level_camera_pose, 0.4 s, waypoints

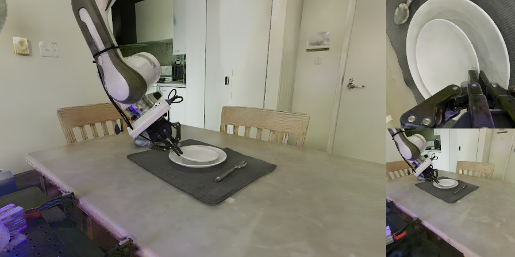R -49 254 697, 60 79 11, -78 61 -15, 7. Camera 296, 0 24 97, 100 0 0
R488563424560579511422561485007

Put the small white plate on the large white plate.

R487563424560579511422561485019
